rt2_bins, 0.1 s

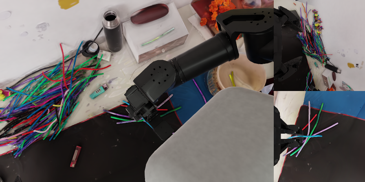R 277 1 28, 0 0 -100, -25 97 0, 5. L 266 444 216, 74 -31 -60, -37 -93 1, 92. Camera 160 70 905, 23 -11 -97, -44 -90 0

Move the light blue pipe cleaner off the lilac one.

0 128 128 133 128 128 128 253 128 128 128 128 128 128 0
